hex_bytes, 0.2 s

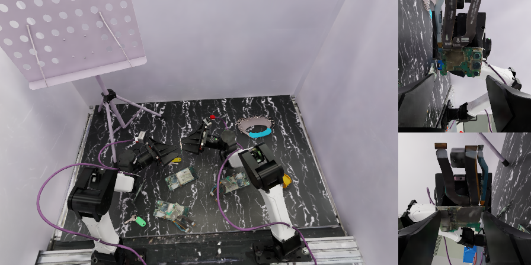R -86 828 503, -97 -11 20, -9 99 9, 60. L -125 827 466, 80 0 60, 7 -99 -9, 76. Camera 974, -2 83 56, 100 3 0

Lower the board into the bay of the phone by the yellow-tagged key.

8008008008008007F668B7EC80284B8007F37FB2B0
